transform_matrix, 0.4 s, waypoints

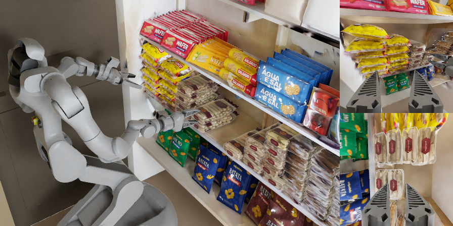R 478 -76 96, 98 5 -21, 21 0 98, 57. L 329 276 189, 86 -23 -45, -26 -96 0, 119. Base. Camera -624 -1432 1308, 47 68 -56, 82 -57 0
right matrix: -0.049 0.206 0.977 0.478 0.999 0.001 0.050 -0.076 0.009 0.978 -0.206 0.096; gripper: 0.057
left matrix: 0.435 -0.263 0.862 0.329 -0.119 -0.965 -0.234 0.276 0.893 -0.001 -0.451 0.189; gripper: 0.119
base: 0.000 0.000 0.000

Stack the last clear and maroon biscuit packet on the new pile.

right matrix: -0.048 0.209 0.977 0.441 0.999 0.004 0.048 -0.085 0.006 0.978 -0.209 0.094; gripper: 0.058
left matrix: 0.435 -0.262 0.861 0.329 -0.120 -0.965 -0.233 0.276 0.892 -0.002 -0.451 0.189
